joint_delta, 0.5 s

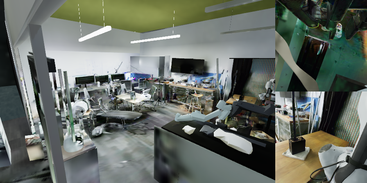R joints 22 2 13 -173 9 148 4, 121 104 -3, -43 -17 -88, 35 -94 1, 23. Camera -24 4896 1231, 71 -66 -25, -68 -73 0

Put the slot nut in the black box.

R498520498504498514493501
